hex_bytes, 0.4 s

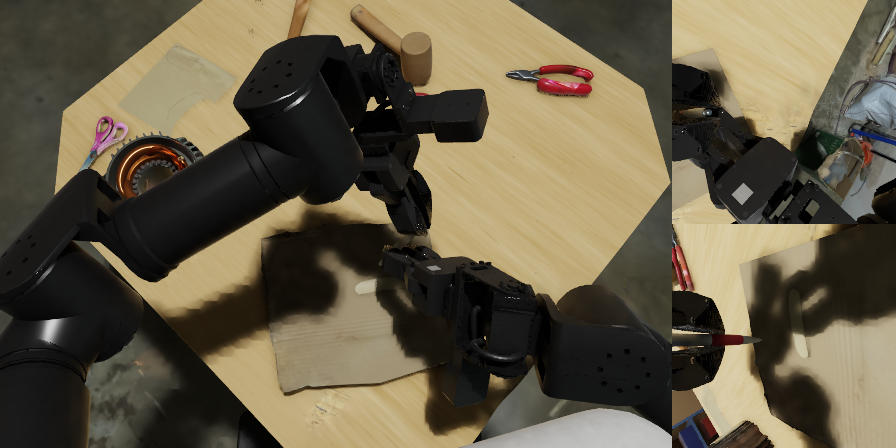R 85 736 226, -38 74 55, -92 -32 -21, 11. L 116 654 234, 43 84 -34, -36 -18 -91, 8. Camera 845, 0 94 34, 100 0 0

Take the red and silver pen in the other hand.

8048057FE800800800FFF80C8037FC800800800B27
